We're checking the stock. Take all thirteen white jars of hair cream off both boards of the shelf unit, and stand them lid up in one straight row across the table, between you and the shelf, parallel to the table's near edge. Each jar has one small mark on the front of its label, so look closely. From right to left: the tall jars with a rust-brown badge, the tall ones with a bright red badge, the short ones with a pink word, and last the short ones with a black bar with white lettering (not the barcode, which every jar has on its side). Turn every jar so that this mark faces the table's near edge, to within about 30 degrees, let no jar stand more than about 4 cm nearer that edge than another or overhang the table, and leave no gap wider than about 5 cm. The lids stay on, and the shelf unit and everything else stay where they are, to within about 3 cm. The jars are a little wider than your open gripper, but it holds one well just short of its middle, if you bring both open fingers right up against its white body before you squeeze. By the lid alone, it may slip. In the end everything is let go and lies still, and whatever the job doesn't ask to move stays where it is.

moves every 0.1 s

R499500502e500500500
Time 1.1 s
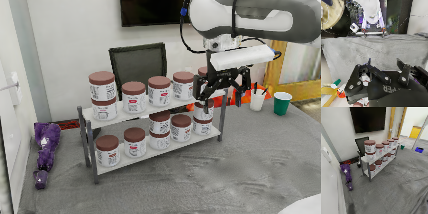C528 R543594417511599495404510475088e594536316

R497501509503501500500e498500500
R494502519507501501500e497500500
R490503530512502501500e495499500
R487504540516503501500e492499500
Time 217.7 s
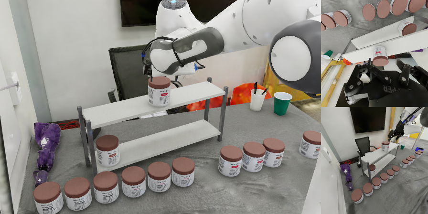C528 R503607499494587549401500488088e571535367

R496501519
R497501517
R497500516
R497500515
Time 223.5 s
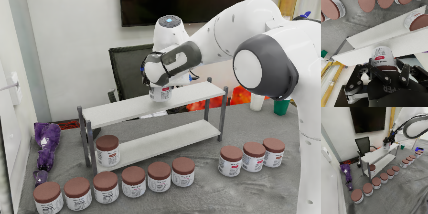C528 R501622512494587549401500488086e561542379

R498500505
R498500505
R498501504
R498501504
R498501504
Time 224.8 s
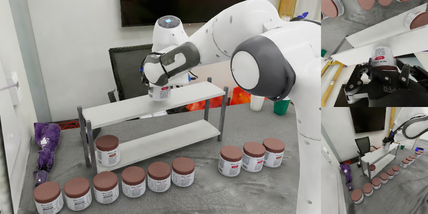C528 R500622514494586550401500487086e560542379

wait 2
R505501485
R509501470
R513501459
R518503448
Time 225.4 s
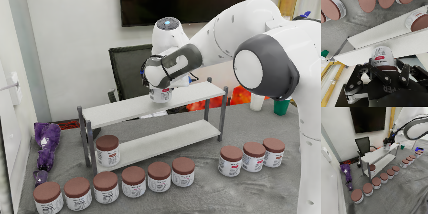C528 R502623510496586550401502489086e562541377

R522504442
R524505442499500502490
R529513447
R532520452
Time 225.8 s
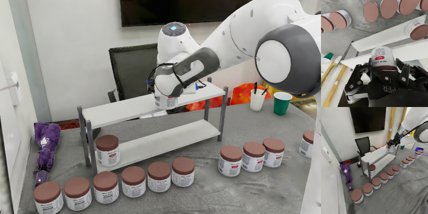C528 R508625499497586550400502490086e568536371

R532524459
R533530468500500502490
R532532476
R530531482
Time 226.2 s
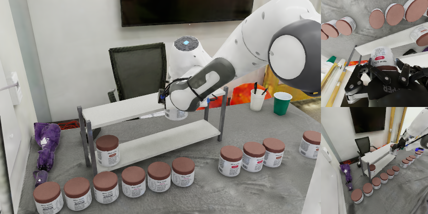C528 R518634494498587550400503492086e572535368

R530532488500500503490
R531533492
R529533495500500502490
R529535497500500501490
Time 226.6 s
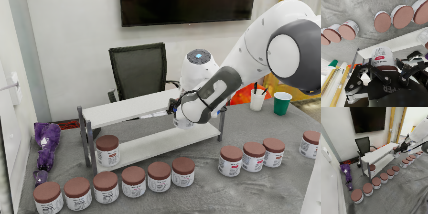C528 R527644494498587550400501494086e573535370

R529537499
R528535499501499501490
R528537498
R529538496500499501490
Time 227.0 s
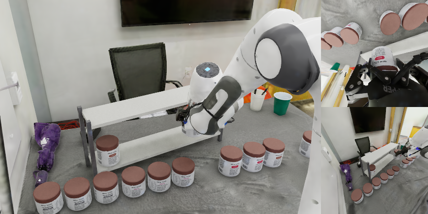C528 R536655496499587550400501497086e570538375

R527537495
R525538492
R523540489
R521539487500498501490
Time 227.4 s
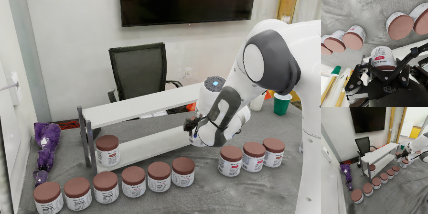C528 R543667496500587550400501498086e567541381

R519540483
R517541481
R515538479
R513539476
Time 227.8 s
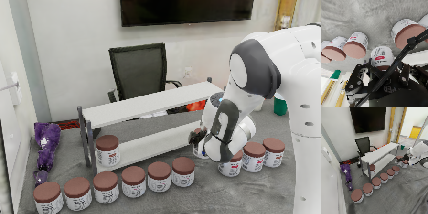C528 R548679492500587549400502497086e562546387

R511539473
R508537472
R507537474
R506536476
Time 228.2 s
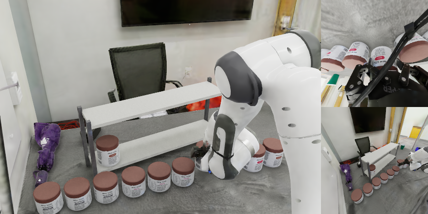C528 R550692486499587549400502495086e556552392

R506531482501502502490
R506525487502503502490
R504517491502502502490
R503510494502502501490
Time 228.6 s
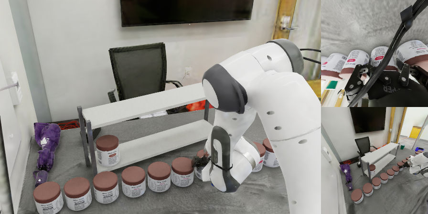C528 R551700483498587549400501495086e551559396

R502504496
R503503495
R504503494
R504503494
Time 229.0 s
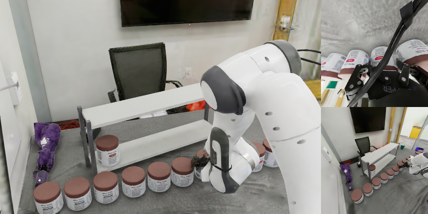C528 R550700484498586550400501495086e550559396

R505503493500502500514
R505503493
R505503493
R504503493
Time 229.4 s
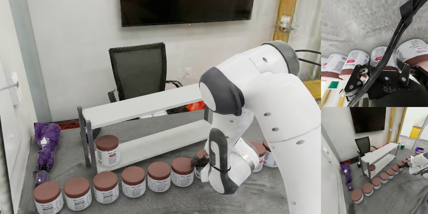C528 R551700484499586551400500497088e549560396

R503502493
R503501494
R502500497
hold
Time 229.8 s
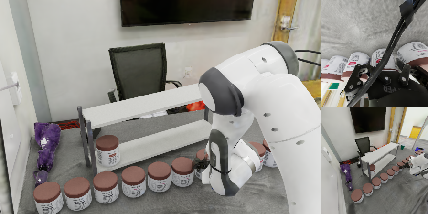C528 R552701482499587550400500498088e549560396

R500498500
R500498501
R500494496
R500490491
R500482484
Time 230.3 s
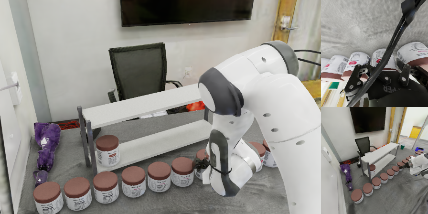C528 R552700482499586551400501497088e549559395

R499475478
R498458473
R498444469
R499434466
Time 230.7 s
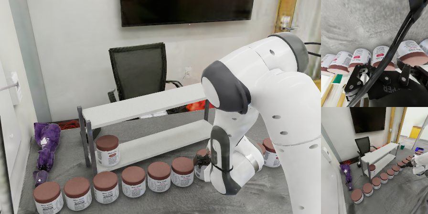C528 R553690478500585553400502497088e550552386

R498431462496500502500
R496451466495500503500
R493474471494500504500
R495493479494500503500
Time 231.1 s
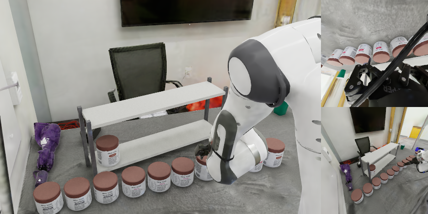C528 R552675471500585553400501497088e558540371

R499499489496500502500
R500499495
R499498498
R499497499
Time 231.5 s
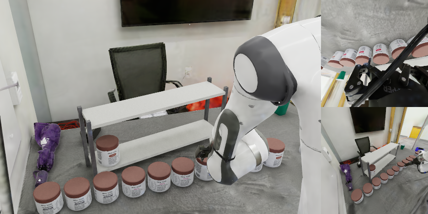C528 R552676469499586551400501497088e560539370

R499497500
R499497501
hold
hold
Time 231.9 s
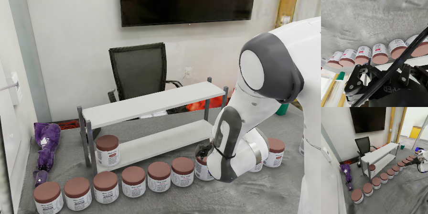C528 R552675468498587550400500497088e563538370

hold
R502501501
R502501501
R502501501
R501501501
hold
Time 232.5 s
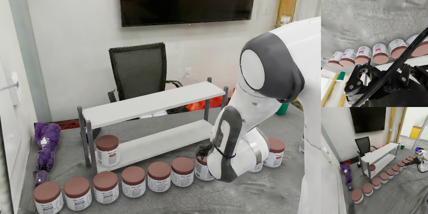C528 R552675468498587550400500497088e563538370

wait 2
R498501502500499499500e496502501
R493500505501497498500e495503502
R486500509502494497500e492504505
R475499515503490497500e489507508
R464499520504487496500e485509511
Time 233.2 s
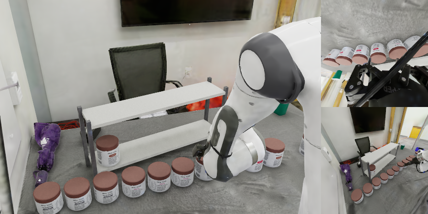C528 R548674470496586551400501491088e562538371

R456500524505484495500e482512515
R447503526505482495500e479515518
R439506525505480495500e478517522
R432509524506479496500e477520525
